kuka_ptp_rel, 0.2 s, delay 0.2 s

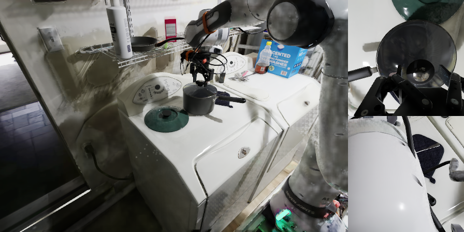R joints 23 18 -37 -104 13 118 67, 620 -105 156, 1 1 -100, 99 11 1, 76. Camera 2 512 570, 66 -47 -59, -59 -81 -1

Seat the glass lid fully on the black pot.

PTP_REL {A1 0.70, A2 -3.00, A3 -0.51, A4 0.75, A5 -2.07, A6 -3.07, A7 1.17}
GRIP(85.4)
